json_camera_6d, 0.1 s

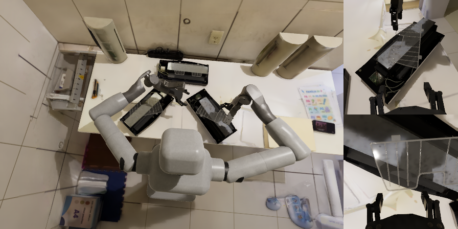R 353 -24 1110, -10 27 96, -88 -48 5, 71. L 93 -97 1078, 81 35 46, -23 93 -30, 72. Camera 1175, 2 -30 -95
{"right": {"position": [0.353, -0.024, 1.110], "rotation": [-0.471, 0.834, -0.287, -0.876, -0.479, 0.047], "gripper": 0.071}, "left": {"position": [0.093, -0.097, 1.078], "rotation": [0.536, -0.139, -0.833, -0.227, 0.926, -0.301], "gripper": 0.072}}

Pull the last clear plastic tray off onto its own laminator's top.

{"right": {"position": [0.360, -0.050, 1.094], "rotation": [-0.464, 0.851, -0.245, -0.882, -0.470, 0.035], "gripper": 0.072}, "left": {"position": [0.093, -0.097, 1.078], "rotation": [0.536, -0.141, -0.833, -0.225, 0.927, -0.301], "gripper": 0.072}}
